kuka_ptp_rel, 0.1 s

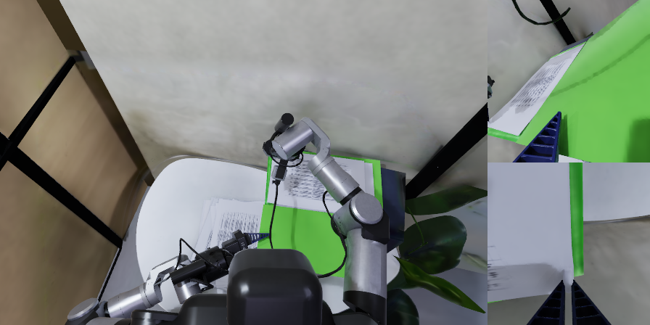R joints -94 -34 58 -52 -73 77 139, 598 -88 292, 30 12 -95, 15 97 17, 9. L joints -11 52 -44 -137 31 12 117, 286 -55 308, 41 -91 -8, -80 -31 -52, 24. Camera -12 19 1306, 50 0 -87, 0 -100 -1

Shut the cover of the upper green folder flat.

R: GRIP(23.9)
L: GRIP(23.7)
